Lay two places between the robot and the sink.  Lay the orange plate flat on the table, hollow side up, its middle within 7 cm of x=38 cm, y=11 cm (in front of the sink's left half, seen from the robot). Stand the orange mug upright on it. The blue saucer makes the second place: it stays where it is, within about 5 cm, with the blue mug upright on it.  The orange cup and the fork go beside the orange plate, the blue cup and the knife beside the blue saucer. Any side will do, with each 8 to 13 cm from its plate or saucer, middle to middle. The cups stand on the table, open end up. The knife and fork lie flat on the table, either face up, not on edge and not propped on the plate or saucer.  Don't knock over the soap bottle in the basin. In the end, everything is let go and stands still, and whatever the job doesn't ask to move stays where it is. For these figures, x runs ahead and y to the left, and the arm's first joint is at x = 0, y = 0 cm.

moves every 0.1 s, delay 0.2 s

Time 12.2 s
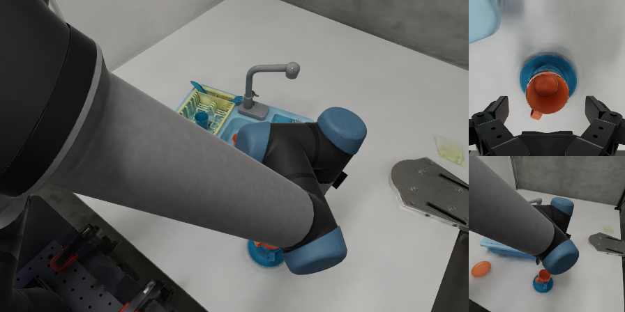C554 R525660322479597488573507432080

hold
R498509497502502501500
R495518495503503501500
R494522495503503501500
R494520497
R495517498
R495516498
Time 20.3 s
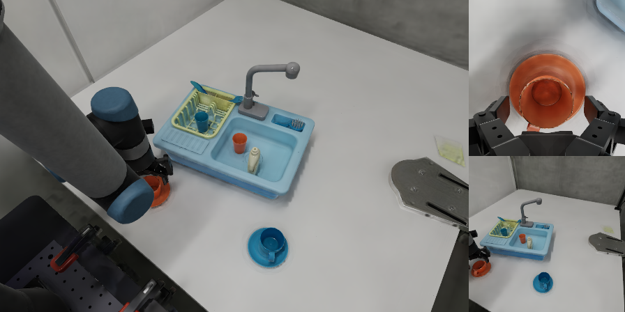C554 R442672356500600500598500520078

R510448505500490500500
R531453516500479500500
R548466525500472500500
R562480531500466500482
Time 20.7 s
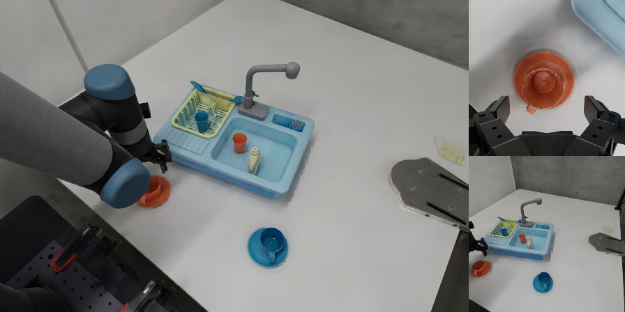C554 R446657358500600500595500531078

R563485531500466500482
R564491531500468500483
R564495531500469500500
R564501531500473500500
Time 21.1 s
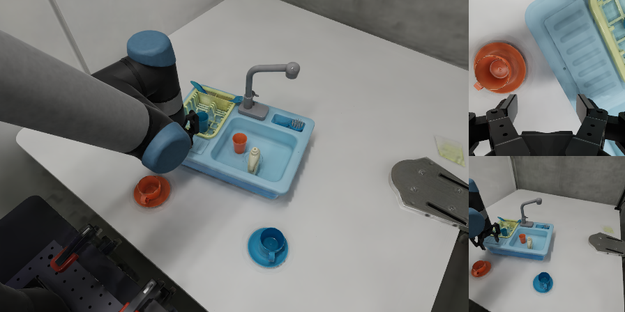C554 R469651369500600500574500568060

R564505531500475500500
R559510529500481500500
R554514526500484500500
R539514518500491500500
